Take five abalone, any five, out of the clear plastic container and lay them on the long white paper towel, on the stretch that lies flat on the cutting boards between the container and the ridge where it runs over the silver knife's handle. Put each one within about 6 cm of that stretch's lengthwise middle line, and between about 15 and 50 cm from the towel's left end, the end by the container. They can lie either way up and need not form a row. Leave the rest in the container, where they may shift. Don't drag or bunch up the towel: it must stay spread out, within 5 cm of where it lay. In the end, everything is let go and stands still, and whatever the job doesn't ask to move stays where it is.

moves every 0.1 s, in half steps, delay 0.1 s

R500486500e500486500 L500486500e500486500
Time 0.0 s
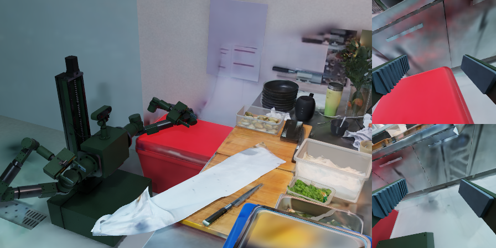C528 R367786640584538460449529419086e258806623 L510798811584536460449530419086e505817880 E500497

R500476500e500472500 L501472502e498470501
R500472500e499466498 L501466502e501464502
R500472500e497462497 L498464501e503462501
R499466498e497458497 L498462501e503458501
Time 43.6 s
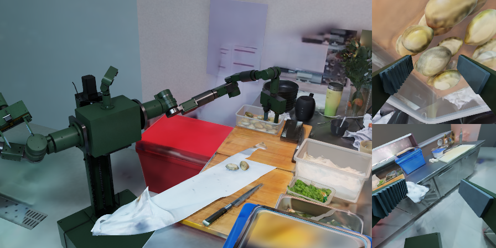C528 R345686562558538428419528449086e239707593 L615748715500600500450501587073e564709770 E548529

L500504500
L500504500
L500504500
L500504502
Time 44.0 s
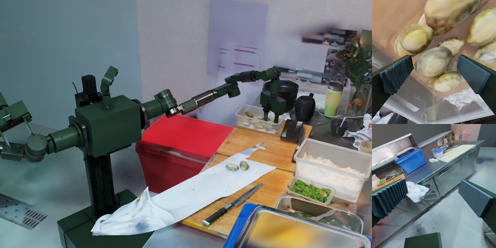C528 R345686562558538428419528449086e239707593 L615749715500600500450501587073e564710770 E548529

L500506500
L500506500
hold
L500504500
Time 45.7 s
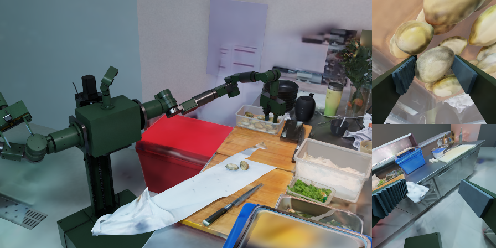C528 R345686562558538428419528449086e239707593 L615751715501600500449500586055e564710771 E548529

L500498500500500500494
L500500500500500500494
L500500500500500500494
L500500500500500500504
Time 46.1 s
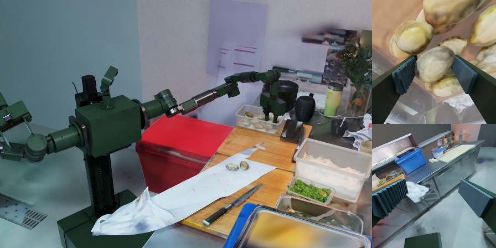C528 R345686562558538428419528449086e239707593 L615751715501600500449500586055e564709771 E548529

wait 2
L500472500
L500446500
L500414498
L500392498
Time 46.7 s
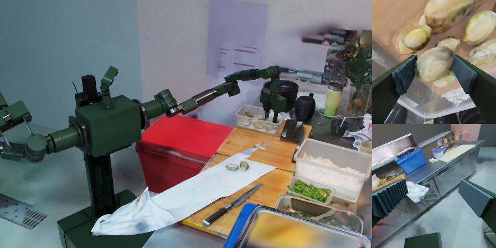C528 R345686562558538428419528449086e239707593 L615744715500600500449500586055e563706769 E548529

L481394463500498500500
L461410429500496500500
L445448402500496500500
L434482388500496500500
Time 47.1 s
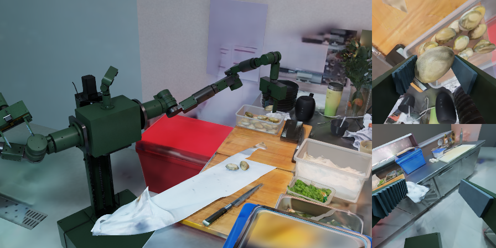C528 R345686562559538428419528449086e239707593 L609724706500600500447500585055e563693759 E548529

L432502382500496500500
L432508382
L432510382500498500500
L432508382500496500500
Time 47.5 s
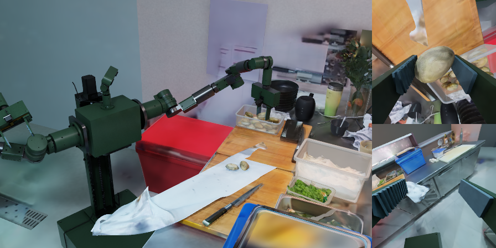C528 R345686562559538428419528449086e239707592 L595724681500600499444500583055e562687748 E548529

L432508382500496500500
L434510386500496500500
L432510382502496500500
L432510382502496500500
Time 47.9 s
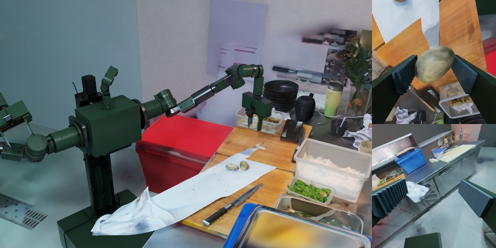C528 R345686562559538428419528449086e239707592 L581726656500600499440501580055e560681731 E548529

L432510384500496500500e483492401
L432510382500496500500e479500395
L430518382500496500500
L430522382500496500500
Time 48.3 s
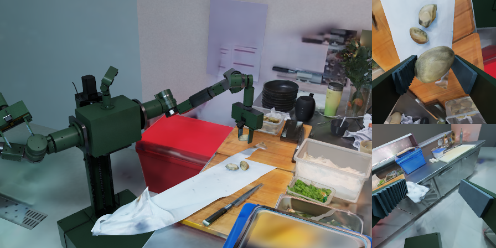C528 R345686562559538428419528449086e239707592 L567728631500600499437501578055e555679710 E548529

L436536390502496500500
L441552400
L456570427500498500500e488538436
L470580453e505546462
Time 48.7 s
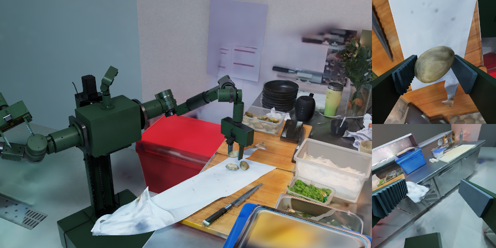C528 R345686562558538428419528449086e239707593 L554737609500600499436501576055e549681691 E548529

L487574478
L496564492
L500546498
L500530502
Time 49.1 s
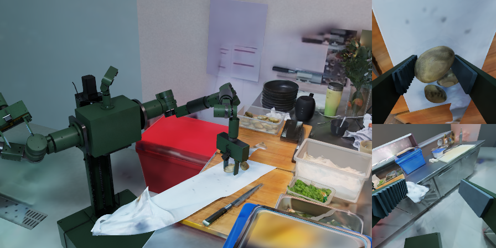C528 R345686562558538428419528449086e239707593 L550751604500600499436500576055e550688686 E548529

L500514500
L500504500
hold
hold
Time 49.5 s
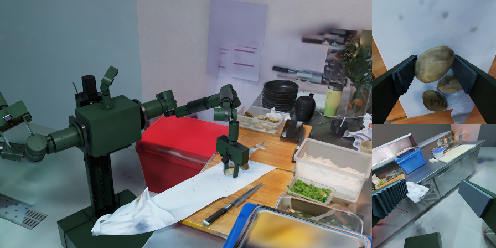C528 R345686562558538428419528449086e239707593 L550754604500600499436500576055e551689686 E548529

hold
L500500500500498500516
L500500500500498500516
L500498500500500500507
hold
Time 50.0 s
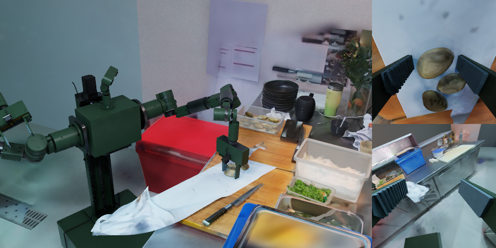C528 R345686562558538428419528449086e239707593 L550754604500600499435500576070e551689686 E548529

hold
hold
L500474500
L500448500
L504414508500498500500
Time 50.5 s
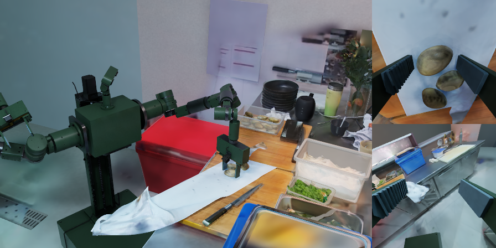C528 R345686562558538428419528449086e239707593 L551751604500600500434500575070e551688687 E548529

L505394518500496500500
L514402556500490498500
L525418593500484500500
L536448617498482500500e550494608
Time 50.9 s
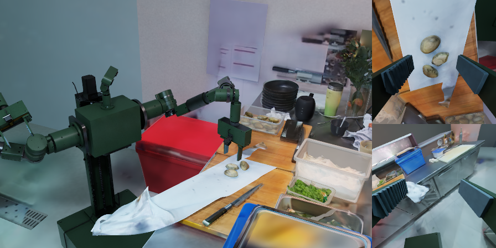C528 R345686562558538428419528449086e239707593 L553732612500600500431500572070e549680692 E548529

L537476625498484500500e556514616
L539492631500484500500
L539500629500482500500
L539504633500482500500
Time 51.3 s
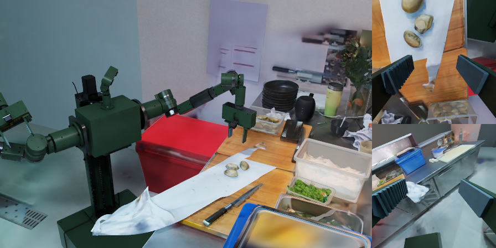C528 R345686562558538428419528449086e239707593 L560727639500600500422500563070e559681717 E548529

L539504633500482500500
L539504631500482500500
L537504631500482500500e516552611
L537504631498482500500e510556608
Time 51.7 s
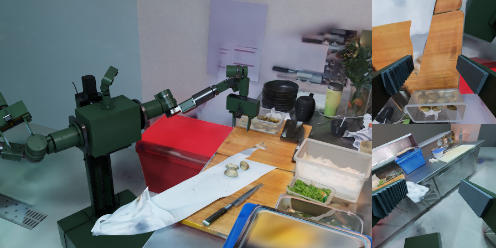C528 R345686562558538428419528449086e239707593 L568728667500600501415500552070e564689742 E548529

L537506631498484500500
L537506629500484500500
L537504627500482500500
L532504611498484500500
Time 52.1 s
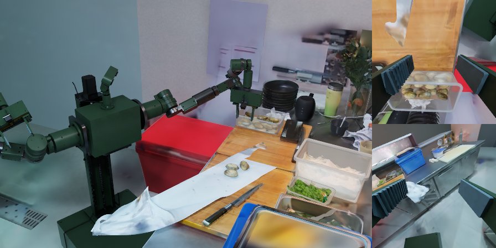C528 R345686562558538428419528449086e239707593 L576730695500600501409500541070e564700762 E548529

L525504597498486500500
L521502577500492500500
L518502561500494500500e485516539
L512502544e487506530
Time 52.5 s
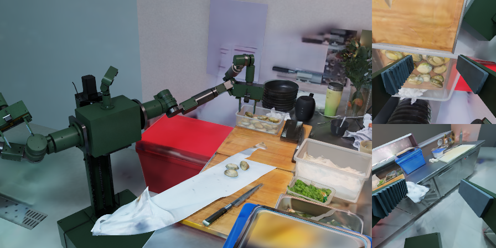C528 R345686562558538428419528449086e239707593 L582731714500600500405500532070e562709775 E548529

L507498528
L504498514
L500500504
hold
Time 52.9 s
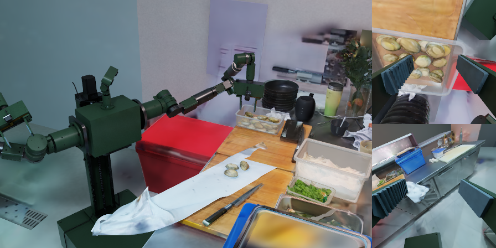C528 R345686562558538428419528449086e239707593 L583731719500600500405500531070e560710779 E548529

hold
L500506500500506502494
L498512498500510502494
L496514498500510500500
L498516500500510500500
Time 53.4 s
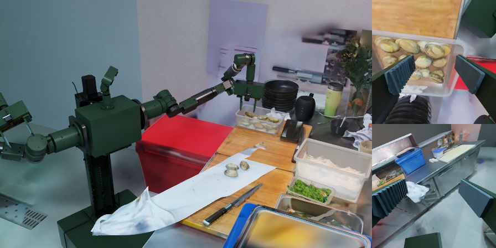C528 R345686562558538428419528449086e239707593 L583732719500600500407500536065e560711779 E548529

L500528500500508500500
L500540500
L498546500
L500546500e493518518
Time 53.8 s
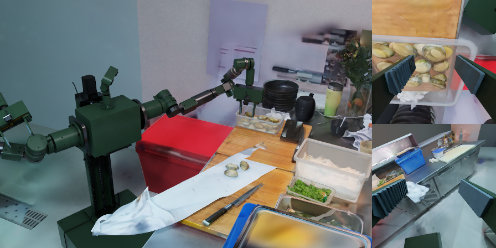C528 R345686562558538428419528449086e239707593 L582739719500600500408500540065e560715781 E548529

L500534502e493510516
L500520502
L500510500
hold
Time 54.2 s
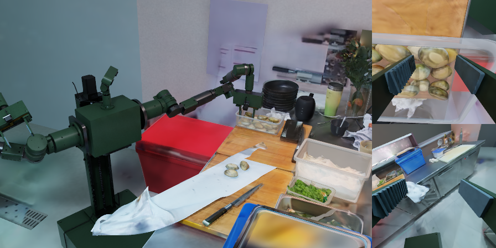C528 R345686562558538428419528449086e239707593 L582745719500600500408500540065e559718784 E548529

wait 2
L500502500
L500504500
L500504500
L500504500
L500504500
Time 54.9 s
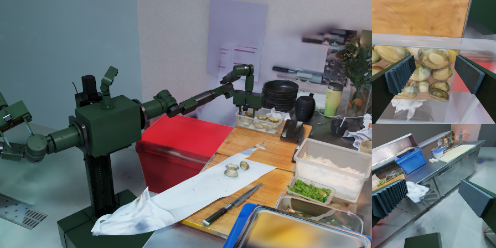C528 R345686562558538428419528449086e239707593 L583746719500600500408500540065e559718784 E548529

L500506500
L500504500
L500504500
L500504500
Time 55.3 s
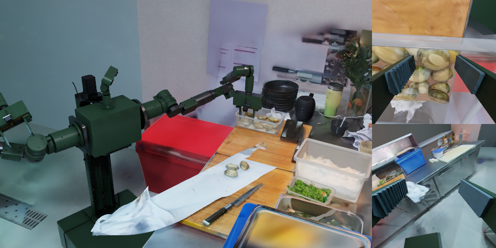C528 R345686562558538428419528449086e239707593 L583747719500600500408500540065e558719784 E548529

L500506500
L500506500
L500504500
L500504500
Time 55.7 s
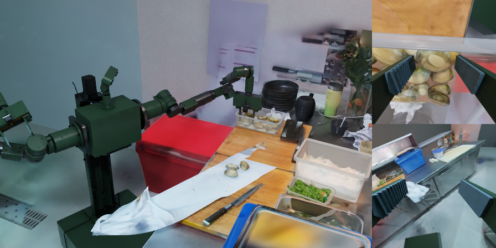C528 R345686562558538428419528449086e239707593 L583748719500600500408500540065e558719784 E548529

L500504500
L500506500
L500506500
L500504500
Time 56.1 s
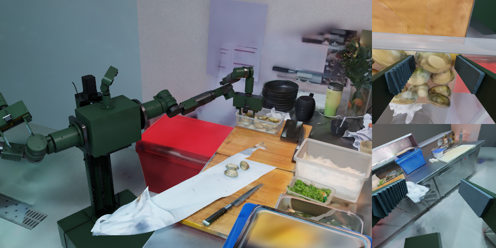C528 R345686562558538428419528449086e239707593 L583749719500600500408500540065e558720785 E548529

L500504500
L500504500
L500504500
hold
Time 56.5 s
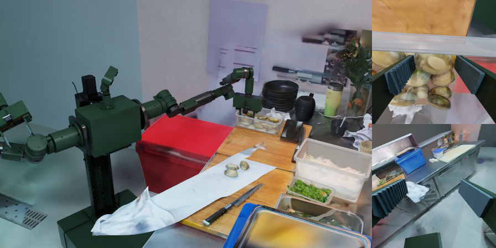C528 R345686562558538428419528449086e239707593 L583750719500600500408500540065e558720785 E548529

hold
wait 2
L500500500500502500494
L500500500500502500494
L500500500500500500488
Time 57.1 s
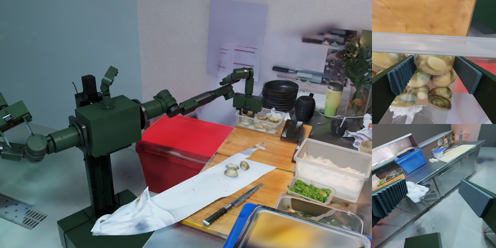C528 R345686562558538428419528449086e239707593 L583751719500600500409500541061e558721785 E548529

L500500500500500500488
L500500500500500500488
L500500500500500500494
L500500500500500500494
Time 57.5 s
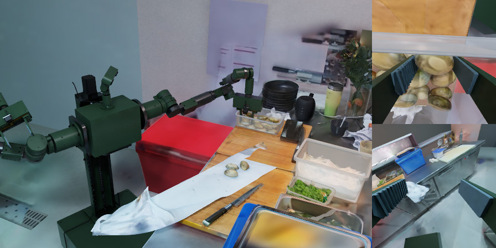C528 R345686562558538428419528449086e239707593 L583751719500600500409500541056e558721785 E548529

L500498500500500500494
L500500500500500500504
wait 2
L500472500
L500446500
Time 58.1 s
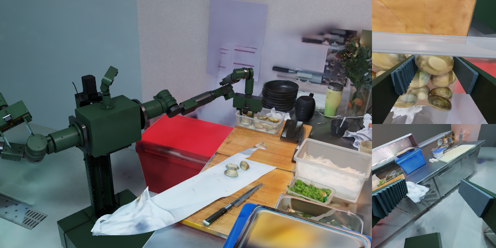C528 R345686562558538428419528449086e239707593 L583750719500600500409500541056e558720785 E548529

L500414498
L500394498
L487398462500502500500
L471408427500504500500
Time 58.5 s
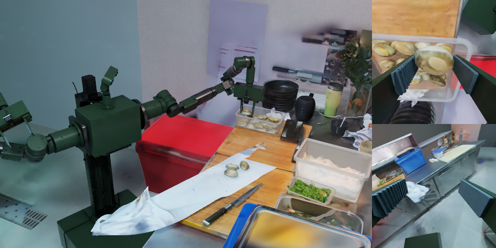C528 R345686562558538428419528449086e239707593 L582733718499600500409499540056e559709779 E548529

L461448399500506500500
L452484381500506498500
L450502376500506500500e496426430
L450506376500506500500e495430422
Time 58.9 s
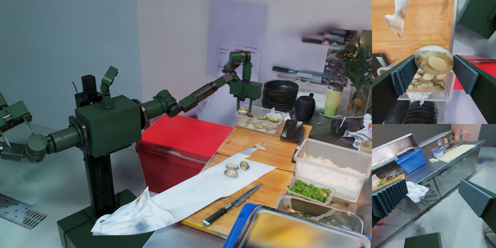C528 R345686561559538428419528449086e239707592 L574723696500600499410500544056e560692766 E548529

L450508376502506500500
L450510374502506500500
L450510376500504500500
L450510376500506500500
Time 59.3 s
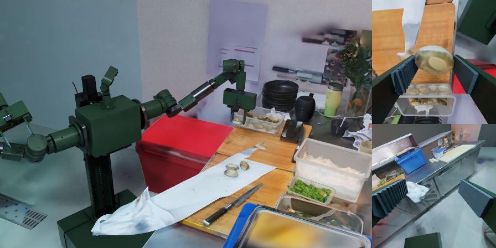C528 R345686561559538428419528449086e239707592 L563725670500600500412500548056e558679747 E548529

L450510376502506500500
L448510374502506500500e486484378
L448510374500506498500e482494377
L448512376500506500500
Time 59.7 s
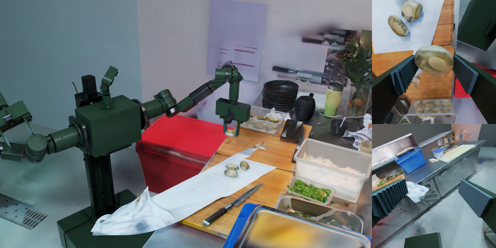C528 R345686561559538428419528449086e239707592 L552727643500600500414500551056e554673723 E548529

L450518376500506500500
L450522374
L452538383502506500500
L455554393502506500500e468536391
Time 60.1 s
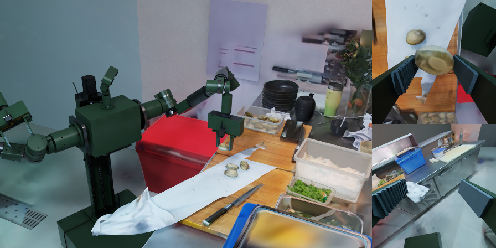C528 R345686562559538428419528449086e239707593 L542731616500600499415501553056e547673699 E548529

L467570423e488546424
L476582451500504500500
L489572478
L496562494
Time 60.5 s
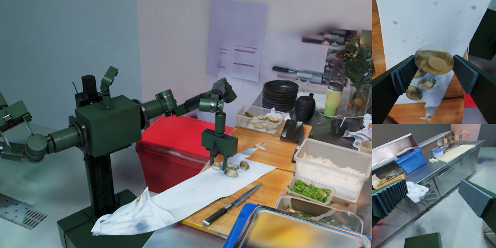C528 R345686562558538428419528449086e239707593 L536745601500600499418500557056e544680684 E548529

L500546500
L500530500
L500514500
hold
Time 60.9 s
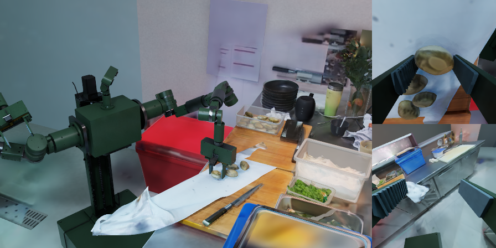C528 R345686562558538428419528449086e239707593 L535754601500600499418500557056e546684683 E548529

hold
hold
L500498500500500500516
L500498500500500500516
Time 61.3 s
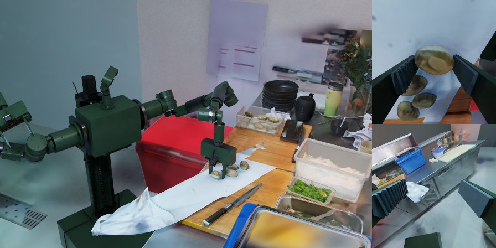C528 R345686562558538428419528449086e239707593 L535754601500600500418500557061e546684683 E548529

L500500500500500500507
hold
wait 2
L500476500
L500452500
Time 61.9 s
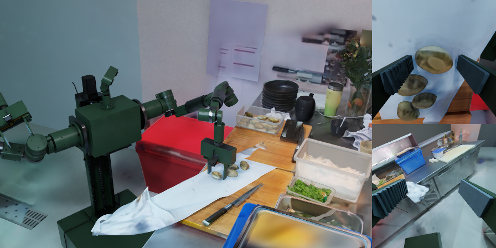C528 R345686562558538428419528449086e239707593 L535754601500600500418500557072e546684683 E548529

L502426504
L506404510
L527404539
L544414566
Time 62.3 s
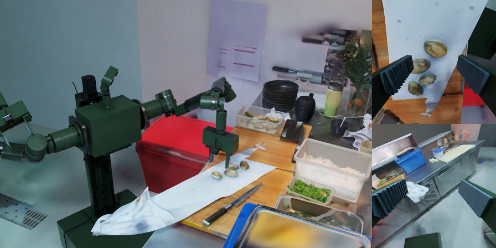C528 R345686562558538428419528449086e239707593 L537738603500600500417500556072e544679686 E548529

L559444586e543498575
L570466598e557514588
L574486603
L572498605
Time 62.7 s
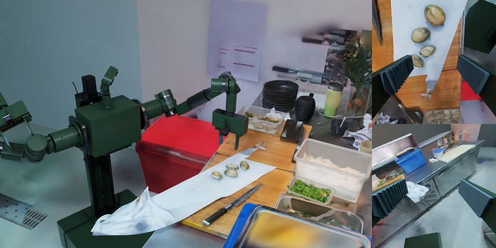C528 R345686562558538428419528449086e239707593 L550727622500600500417500556072e551677701 E548529

L572500605
L574502605
L574504603e537542589
L574504605e533546585
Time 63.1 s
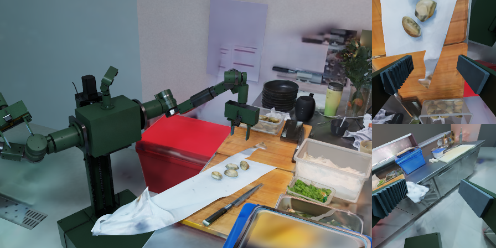C528 R345686562558538428419528449086e239707593 L565727644500600500417500556072e560682721 E548529

L572504604
L572504606
L572504606
L572504606
